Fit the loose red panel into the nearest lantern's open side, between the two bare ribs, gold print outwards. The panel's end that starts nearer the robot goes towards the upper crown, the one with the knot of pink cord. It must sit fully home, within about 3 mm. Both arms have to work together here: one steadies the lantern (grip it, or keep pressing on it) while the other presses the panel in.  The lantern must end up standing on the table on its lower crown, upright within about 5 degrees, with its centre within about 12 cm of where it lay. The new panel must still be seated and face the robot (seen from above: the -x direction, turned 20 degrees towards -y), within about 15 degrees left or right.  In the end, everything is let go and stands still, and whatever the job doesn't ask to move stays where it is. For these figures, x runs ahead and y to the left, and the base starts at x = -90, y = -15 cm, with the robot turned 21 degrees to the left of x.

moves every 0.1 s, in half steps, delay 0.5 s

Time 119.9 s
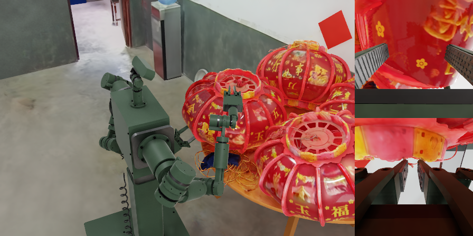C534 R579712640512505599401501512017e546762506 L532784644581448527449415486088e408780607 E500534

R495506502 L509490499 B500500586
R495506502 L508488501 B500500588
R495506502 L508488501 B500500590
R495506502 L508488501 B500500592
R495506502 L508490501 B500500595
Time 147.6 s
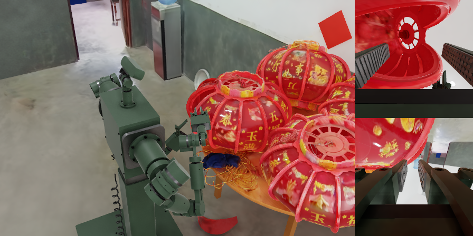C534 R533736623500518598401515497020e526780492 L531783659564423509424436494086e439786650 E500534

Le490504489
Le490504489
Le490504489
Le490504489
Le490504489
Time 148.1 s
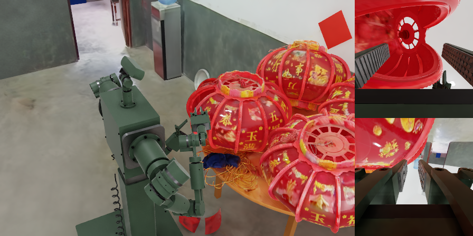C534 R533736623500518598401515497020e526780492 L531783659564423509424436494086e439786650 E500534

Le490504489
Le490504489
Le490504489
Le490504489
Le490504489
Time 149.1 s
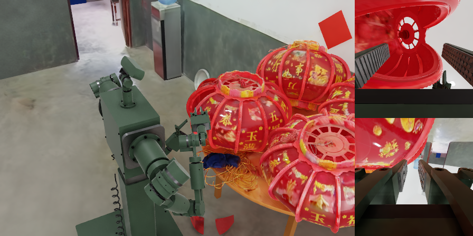C534 R533736623500518598401515497020e526780492 L531783659564423509424436494086e439786650 E500534

Le490504489
Le490504489
Le490504489
L490506502497498505500
L481514502495498511500
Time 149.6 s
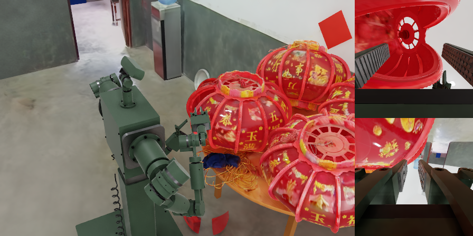C534 R533736623500518598401515497020e526780492 L531783659564423509424436494086e437786647 E500534

L475516497497498512500
L479512499497498512495e442506445
L476514499496498513495
L474518499496498513500
L483512498497498507500
L485510499498498508500
L480512499496498513500
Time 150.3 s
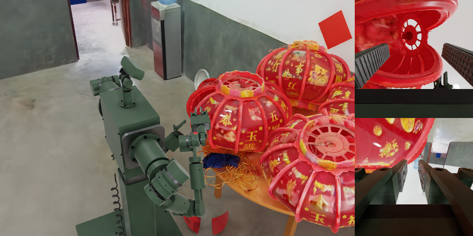C534 R533736623500518598401515497020e526780492 L527785659571430512430428495083e422790633 E500534

L476516499495498515500
L478516500497498512500
L479514499497498512495
L478516500496498513495
L476516499496498513500
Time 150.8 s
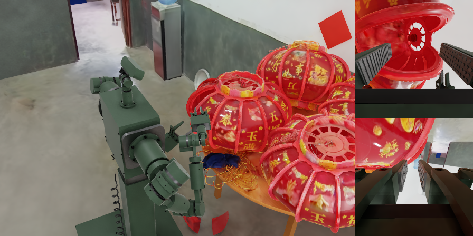C534 R533736623500518598401515497020e526780492 L522789659578439516439421496080e410789622 E500534

L476516499495498515500
L482512500497500512500e460488487
L482512500497500510500e461490494
L479516499497498512500
L476518499496498513500
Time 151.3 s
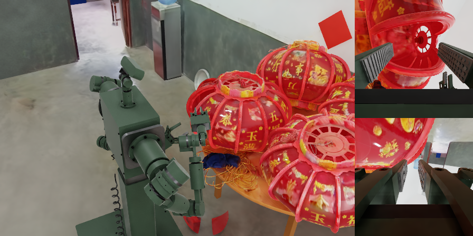C534 R533736623500518598401515497020e526780492 L516793660584450519450414498075e399785614 E500534

L478518500495498515500
L479516499496498513500
L480518499497498512496e461484493
L481520502496498513500e460484496
L480520499496498513500
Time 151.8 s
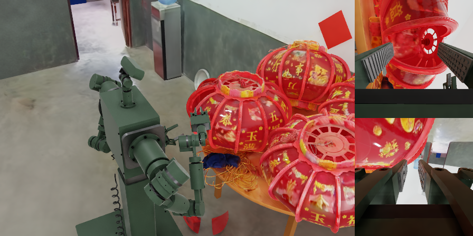C534 R533736623500518598401515497020e526780492 L511797660589460522459409500075e390782609 E500534

L479520499497498512500
L479520501496498513500
L487512500497500510500
L487514498497500505500e478492505
L487522500496498509500
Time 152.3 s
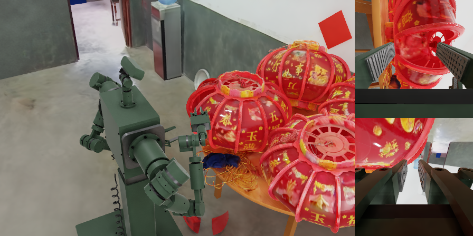C534 R533736623500518598401515497020e526780492 L506802660593473525471404503071e381777606 E500534

L485524499497498512500
L484522501497500510500
L484522501497500510500
L487520500497498510500
L487520500497498510495
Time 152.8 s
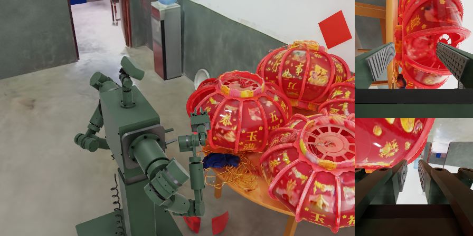C534 R533736623500518598401515497020e526780492 L502808660595483527481402506071e375773604 E500534

L487522500497498510495
L487524500496498509500
L486524502495498511500e480490506
L486524502497500512500e477490507
L487522500497500510500
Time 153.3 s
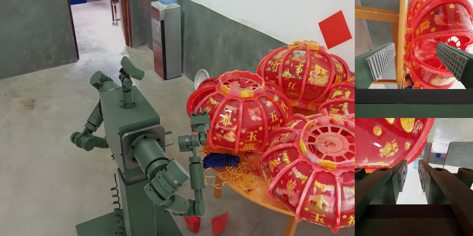C534 R533736623500518598401515497020e526780492 L498813661596492528490401508070e371770603 E500534

L491512500499498506500
L492514498499498506500
L488522501497500510500
L486522502496500509500
L487524500496498509500
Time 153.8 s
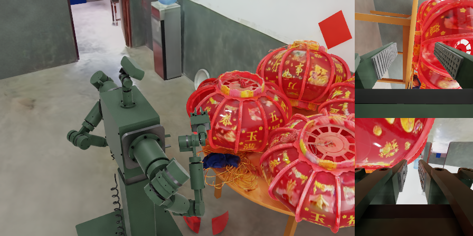C534 R533736623500518598401515497020e526780492 L495820661595503530500401511065e367767603 E500534

L487524500497498512500
L487522500497498512500
L489516499499500506500
L489516499499500506496
L488522501497498510495
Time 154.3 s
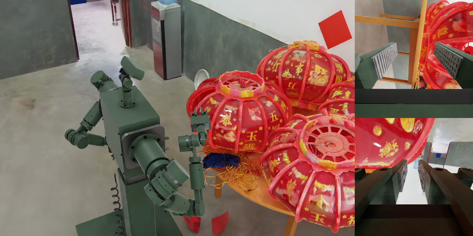C534 R533736623500518598401515497020e526780492 L491827662594513531509401514065e364765603 E500534

L487522500495498511500
L486522502495498511500
L487524500497498510500
L487524500497500510500
L488516501498500508500
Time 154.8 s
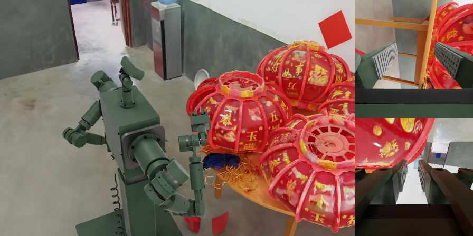C534 R533736623500518598401515497020e526780492 L488832662592522532517403516060e361763603 E500534

L489516499498498508500
L487522500496498509500
L487522500496500509500
L487522500497500510500
L485522499497498510500
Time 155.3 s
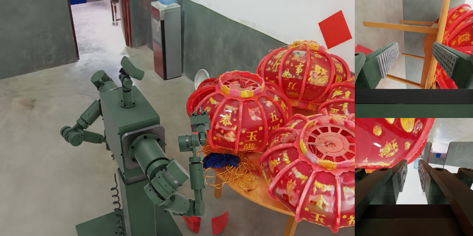C534 R533736623500518598401515497020e526780492 L485838662590530532525405519060e358762605 E500534

L485524499497498512500
L489518499498498508500
L490514497499500506500
L485522499497500507500e487500518
L485522499497498507500
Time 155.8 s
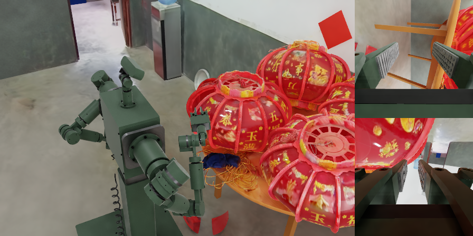C534 R533736623500518598401515497020e526780492 L481844662586539532534408522060e355761608 E500534

L485522499497498510500
L484520497498500508500
L484520497498500508500
L487518498497498505500
L488516497498498504500
